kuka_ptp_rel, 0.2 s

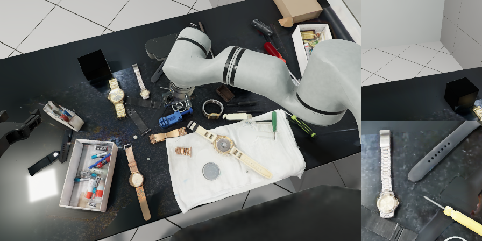R joints 85 115 -127 -31 -120 -70 228, 443 -24 22, 21 1 -98, 1 -100 0, 50. L joints -10 -114 45 114 129 90 -150, 425 327 199, 78 -23 -58, -26 -97 3, 63. Camera 130 65 703, 35 -11 -93, -29 -96 0

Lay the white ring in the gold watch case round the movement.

R: PTP_REL {A1 -0.29, A2 0.51, A3 -0.19, A4 0.58, A5 -0.21, A6 0.71, A7 -0.13}
R: GRIP(49.9)
